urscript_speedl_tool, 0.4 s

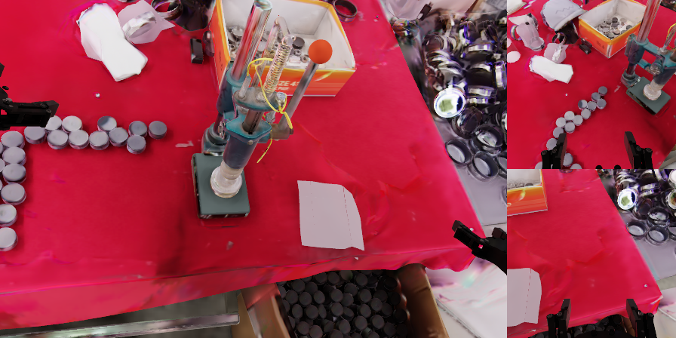R 542 551 282, 5 59 80, 100 -1 -5, 70. L -154 417 319, 42 59 69, 85 1 -52, 70. Camera 718, 22 83 51, 97 -26 0

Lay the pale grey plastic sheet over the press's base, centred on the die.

speedl(in_tool([-0.026, -0.081, 0.066, 0.16, -0.16, 0.10]), a=5) # right
rq_move(156) # right
speedl(in_tool([0.000, 0.000, 0.000, 0.00, 0.00, 0.00]), a=5) # left
rq_move(0) # left
